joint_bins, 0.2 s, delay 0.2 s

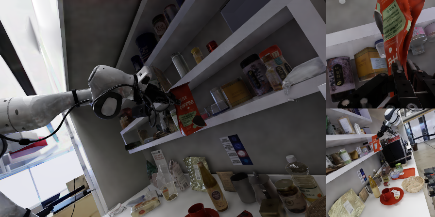R joints -3 -22 -13 -126 35 155 -31, 596 -156 619, 84 8 -54, 6 97 23, 11. Camera 162 -677 542, 56 82 12, 77 -46 -43

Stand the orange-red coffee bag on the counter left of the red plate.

124 124 142 118 124 138 143 0
